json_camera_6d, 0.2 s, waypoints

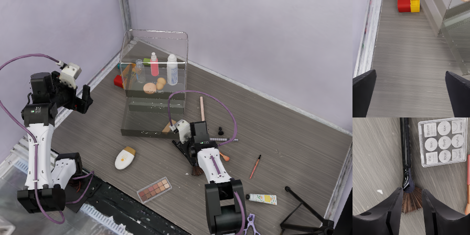R 65 145 1275, -23 6 97, 79 -57 22, 26. L -344 -80 1181, 37 -40 84, 89 40 -20, 89. Camera 1215, 0 -54 -84
{"right": {"position": [0.065, 0.145, 1.275], "rotation": [-0.568, -0.819, -0.085, 0.791, -0.571, 0.221], "gripper": 0.026}, "left": {"position": [-0.344, -0.080, 1.181], "rotation": [0.258, -0.825, -0.503, 0.893, 0.402, -0.201], "gripper": 0.089}}

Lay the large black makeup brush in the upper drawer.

{"right": {"position": [0.056, 0.143, 1.276], "rotation": [-0.588, -0.803, -0.097, 0.770, -0.593, 0.236], "gripper": 0.025}, "left": {"position": [-0.342, -0.075, 1.170], "rotation": [0.258, -0.830, -0.494, 0.862, 0.429, -0.270], "gripper": 0.089}}
